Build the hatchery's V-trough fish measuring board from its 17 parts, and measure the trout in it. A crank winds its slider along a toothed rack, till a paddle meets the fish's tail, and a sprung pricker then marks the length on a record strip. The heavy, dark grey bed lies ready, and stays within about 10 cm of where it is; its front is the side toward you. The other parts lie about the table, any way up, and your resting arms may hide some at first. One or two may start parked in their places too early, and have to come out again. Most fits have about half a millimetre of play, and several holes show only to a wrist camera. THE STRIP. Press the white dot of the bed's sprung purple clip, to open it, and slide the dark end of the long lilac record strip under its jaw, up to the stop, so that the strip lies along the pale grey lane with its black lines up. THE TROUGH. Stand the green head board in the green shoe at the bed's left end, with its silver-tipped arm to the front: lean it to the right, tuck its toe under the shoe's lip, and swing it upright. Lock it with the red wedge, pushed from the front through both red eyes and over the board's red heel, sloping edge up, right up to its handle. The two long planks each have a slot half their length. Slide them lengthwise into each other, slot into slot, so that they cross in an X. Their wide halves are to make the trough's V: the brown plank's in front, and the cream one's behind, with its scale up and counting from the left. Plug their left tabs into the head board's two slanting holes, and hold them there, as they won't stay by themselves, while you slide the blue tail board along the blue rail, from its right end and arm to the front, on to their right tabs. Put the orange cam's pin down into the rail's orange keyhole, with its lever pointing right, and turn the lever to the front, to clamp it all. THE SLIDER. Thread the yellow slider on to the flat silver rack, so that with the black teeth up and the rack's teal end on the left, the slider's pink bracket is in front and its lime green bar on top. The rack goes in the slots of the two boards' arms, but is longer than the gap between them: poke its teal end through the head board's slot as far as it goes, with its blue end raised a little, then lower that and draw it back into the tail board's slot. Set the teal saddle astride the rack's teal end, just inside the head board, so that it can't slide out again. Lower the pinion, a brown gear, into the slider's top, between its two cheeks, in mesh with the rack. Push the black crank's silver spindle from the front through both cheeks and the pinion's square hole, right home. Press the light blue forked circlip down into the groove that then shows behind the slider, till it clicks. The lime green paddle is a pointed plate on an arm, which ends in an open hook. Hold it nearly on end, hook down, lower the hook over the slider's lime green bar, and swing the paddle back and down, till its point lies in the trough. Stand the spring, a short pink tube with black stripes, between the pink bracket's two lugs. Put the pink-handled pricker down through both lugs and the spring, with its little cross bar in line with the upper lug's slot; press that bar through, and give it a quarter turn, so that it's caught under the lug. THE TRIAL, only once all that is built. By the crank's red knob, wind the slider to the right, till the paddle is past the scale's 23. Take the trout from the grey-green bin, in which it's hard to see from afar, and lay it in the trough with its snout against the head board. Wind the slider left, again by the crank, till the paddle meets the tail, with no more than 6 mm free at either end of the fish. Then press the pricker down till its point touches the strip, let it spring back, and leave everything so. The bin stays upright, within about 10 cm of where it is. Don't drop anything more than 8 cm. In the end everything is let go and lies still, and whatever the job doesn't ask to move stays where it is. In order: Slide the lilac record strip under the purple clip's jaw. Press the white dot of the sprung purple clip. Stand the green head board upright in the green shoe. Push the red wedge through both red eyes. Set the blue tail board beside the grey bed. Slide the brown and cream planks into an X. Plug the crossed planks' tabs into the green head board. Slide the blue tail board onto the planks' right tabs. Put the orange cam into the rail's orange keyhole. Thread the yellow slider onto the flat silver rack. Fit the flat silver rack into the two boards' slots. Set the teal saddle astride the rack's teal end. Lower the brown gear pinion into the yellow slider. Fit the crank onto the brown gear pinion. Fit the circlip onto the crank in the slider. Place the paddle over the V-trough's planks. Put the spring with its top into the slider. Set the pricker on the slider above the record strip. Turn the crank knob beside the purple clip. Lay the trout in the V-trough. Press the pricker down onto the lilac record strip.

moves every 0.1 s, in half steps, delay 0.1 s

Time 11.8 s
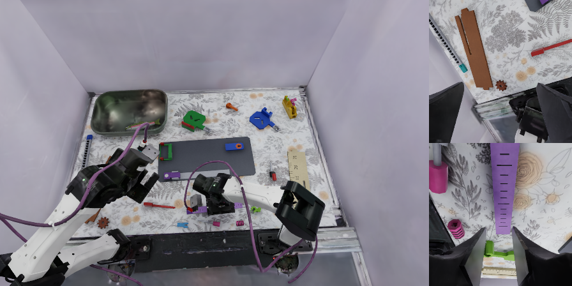C561 R516735304500600500487500599036 L435679313492583556582537456094

R481520513506500506500
R483522511506500506500
R486522509506500504500
R490520508506500504500
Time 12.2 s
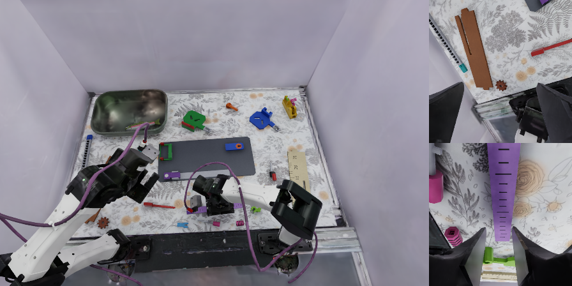C561 R516738305500600500487500599036 L435679313492583555582537456094

R490520508
R490516510504500504500
R488512509
R486508509
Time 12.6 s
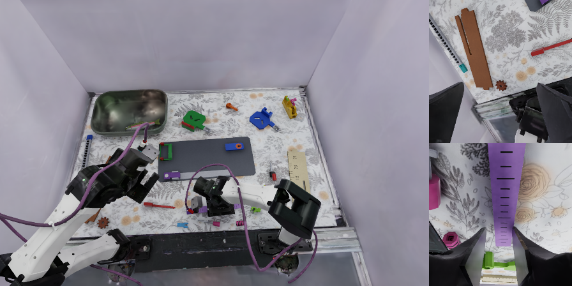C561 R516740304500600500487500599036 L435679313492583555582537456094

R486508509
R486508509
R486508509
R486508509
R492500508
R492500506
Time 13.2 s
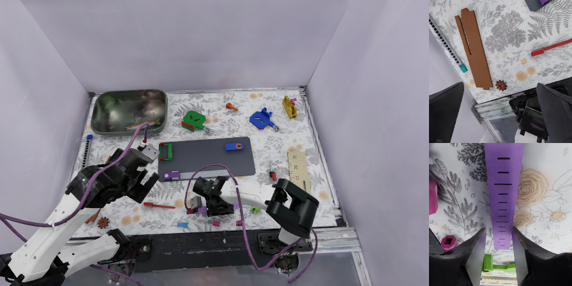C561 R516741305500600500487500599036 L435679313492583555582537456094

R492500506
R492500506
R492500506
R492500506
R492500506
R492500506
R492500506
R492500506
R492500506504500504464
R492500506504500504464
R494500502502500502477
R494500502502500502477
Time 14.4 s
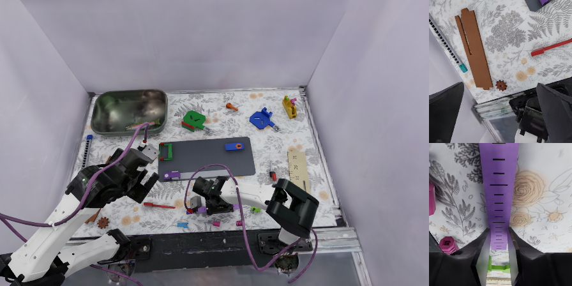C561 R515742305500600501487499599024 L435679313492583555582537456094

R494500502502500502477
R502486498500500498490
R510472496498500496490
R504454498500502498490
R500436502500502500490
R496438504
R498446504
R506460498
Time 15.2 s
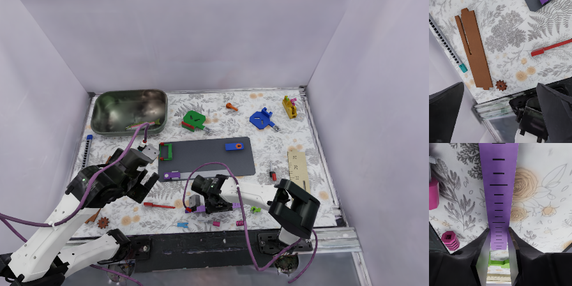C561 R514738306499600502487498599024 L435679313492583555582537456094

R510468496
R508470498
R506470498
R504472500
